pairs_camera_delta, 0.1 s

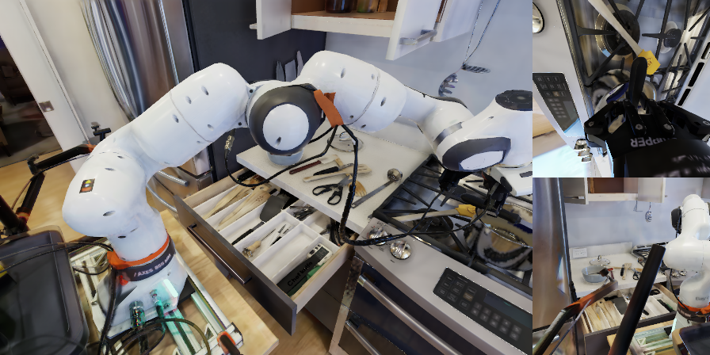R 596 82 681, 42 65 63, 65 -70 29, 27. Camera 639, -2 -81 -58

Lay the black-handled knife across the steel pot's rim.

position x=-3 y=+10 z=+10 rotation rx=+0.8 ry=-0.6 rz=-0.7 grip=-27
